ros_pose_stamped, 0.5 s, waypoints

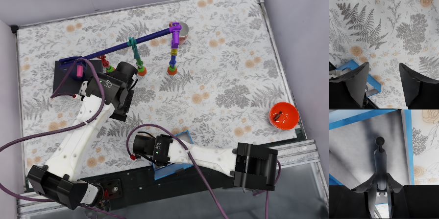R 114 -18 24, 0 2 -100, 100 -9 -1, 15. L 284 126 145, 11 22 -97, 91 -41 1, 52. Camera 116 9 883, 18 -3 -98, -18 -98 0
right_pose: {position: {x: 0.1142, y: -0.0176, z: 0.0241}, orientation: {x: -0.738, y: -0.675, z: -0.005, w: 0.009}}
right_gripper: {position: 0.0147}
left_pose: {position: {x: 0.2845, y: 0.1261, z: 0.1454}, orientation: {x: -0.831, y: -0.541, z: -0.109, w: 0.064}}
left_gripper: {position: 0.0518}

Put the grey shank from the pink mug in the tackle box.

right_pose: {position: {x: 0.1149, y: -0.0164, z: 0.0261}, orientation: {x: -0.737, y: -0.676, z: -0.010, w: 0.010}}
right_gripper: {position: 0.0000}
left_pose: {position: {x: 0.2844, y: 0.1261, z: 0.1454}, orientation: {x: -0.832, y: -0.540, z: -0.109, w: 0.064}}
left_gripper: {position: 0.0515}
